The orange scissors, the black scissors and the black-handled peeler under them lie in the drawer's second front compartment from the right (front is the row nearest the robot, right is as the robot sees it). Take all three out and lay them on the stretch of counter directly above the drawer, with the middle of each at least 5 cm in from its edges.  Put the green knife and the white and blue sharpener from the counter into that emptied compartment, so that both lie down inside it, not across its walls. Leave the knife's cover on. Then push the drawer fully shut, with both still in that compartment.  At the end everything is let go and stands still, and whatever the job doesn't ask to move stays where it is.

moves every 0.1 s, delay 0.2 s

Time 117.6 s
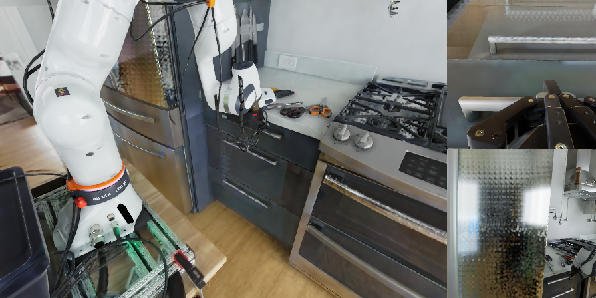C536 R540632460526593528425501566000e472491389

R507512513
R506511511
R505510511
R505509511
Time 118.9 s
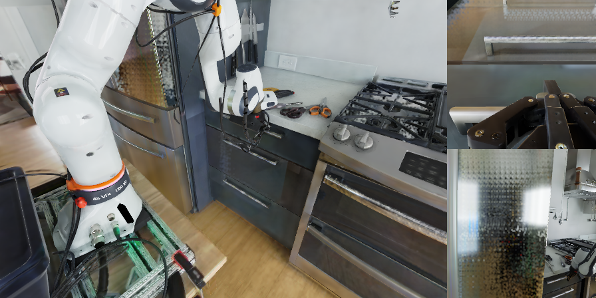C536 R541636463524593526426500567000e475495391

R503494505
R503494505
R503494505
R503494505
R503494505
R503494505
R497493498501499498540
R491491491501499498540
R482484481501499499540
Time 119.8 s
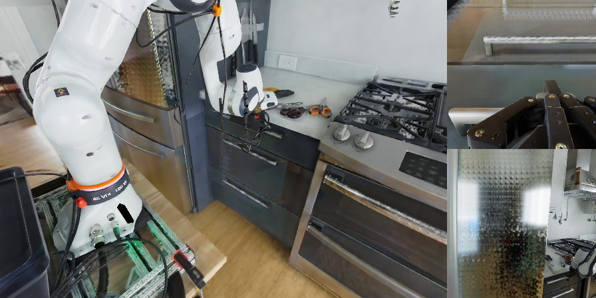C536 R541636463524594526426500567001e475495391

R473477471500499499540
R470475467500499500540
R465463461496499502540
R462453457494499505540
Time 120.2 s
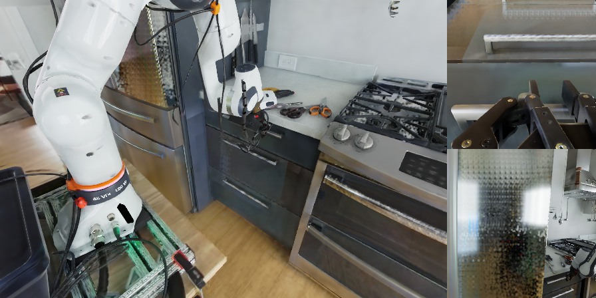C536 R541634462525593528426499567037e474493390

R461446455491499506537
R462443453489498507527
R465453455490498506517
R467465458491498505508
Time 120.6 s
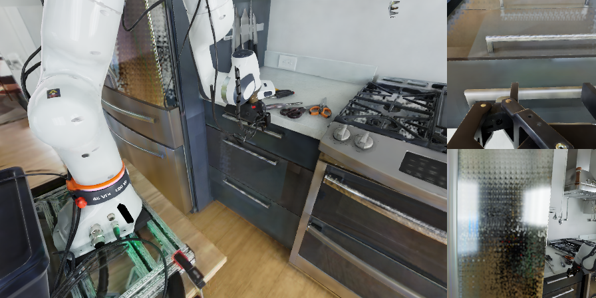C536 R536621459522594527427498568075e468484382

R471483463492498504500
R474497468493498503500
R478504472494498502500
R480507474495498502500
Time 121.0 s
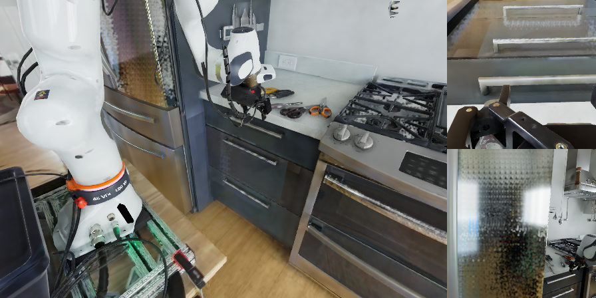C536 R532608454519595524427498568088e459476374

R482507475495498502500
R483506476495498502500
R484505479496499502500
R487503484497499501500
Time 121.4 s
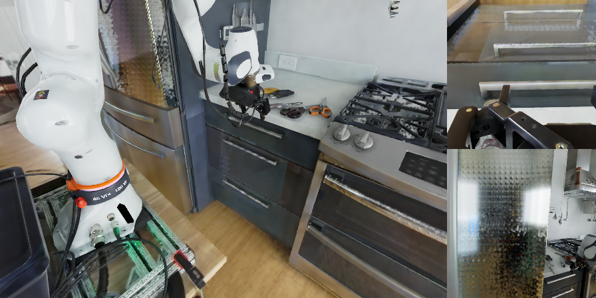C536 R531609452518596522426499567088e458475374

R491501491
R496501496
hold
R501501502
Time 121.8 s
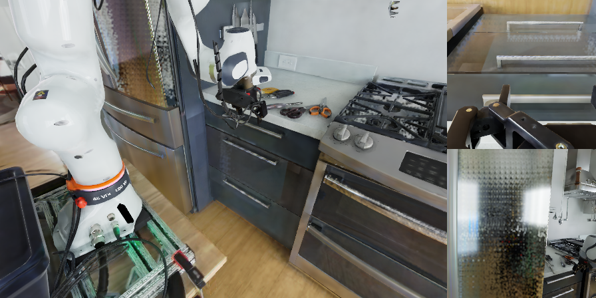C536 R527609447517597519425500566088e455473373

R502501502
R502501503
R502501503
R502501503
R502501503
R502501503
R502501503
R502501502
R501502502
R501502502
R501502501
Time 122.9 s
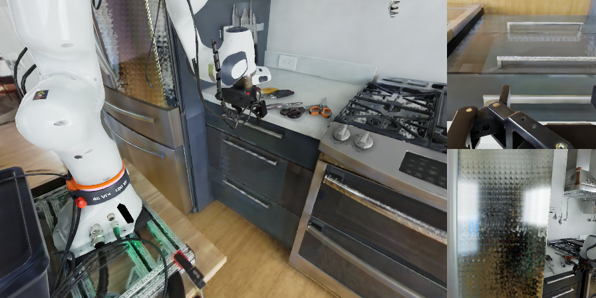C536 R527609447517597519425500566088e455473373

hold
hold
hold
hold
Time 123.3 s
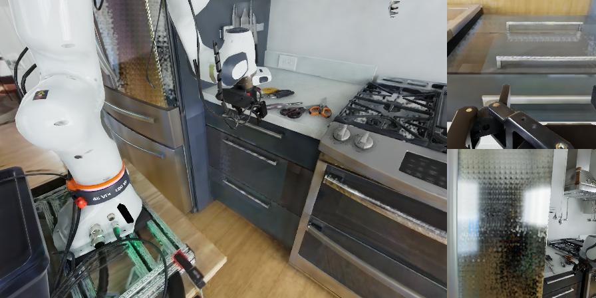C536 R527610447517597519425500567088e456473373

hold
hold
hold
hold
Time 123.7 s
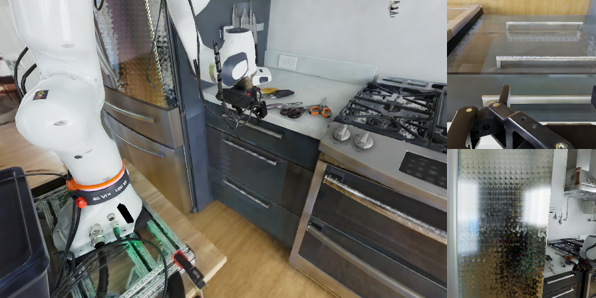C536 R527610447517597519425500567088e456473373

hold
hold
hold
hold
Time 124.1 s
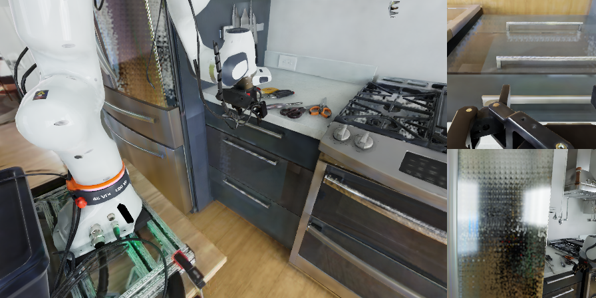C536 R527610447517597519425500566088e456473373

hold
hold
hold
hold
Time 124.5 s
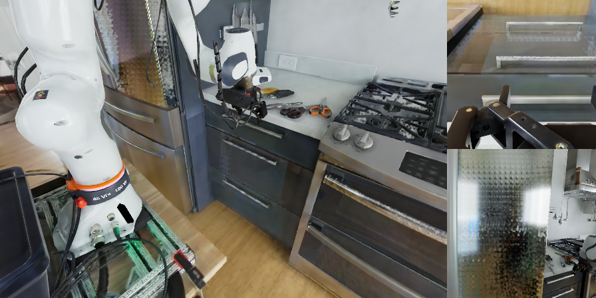C536 R527610447517597519425500566088e456473373

done
